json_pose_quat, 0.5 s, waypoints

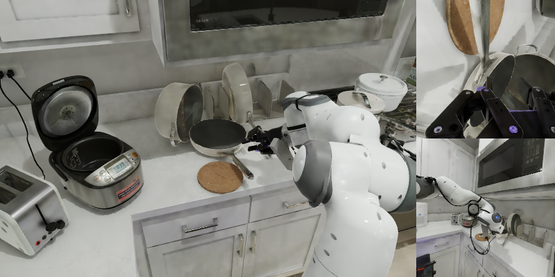R 675 -165 126, 58 61 -54, 16 57 81, 40. Camera -153 253 810, 78 -24 -58, -30 -95 0
{"arm": {"position": [0.675, -0.165, 0.126], "rotation": [0.235, 0.209, 0.853, 0.416], "gripper": 0.040}}

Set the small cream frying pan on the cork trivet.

{"arm": {"position": [0.694, -0.152, 0.066], "rotation": [0.187, 0.325, 0.711, 0.595], "gripper": 0.039}}
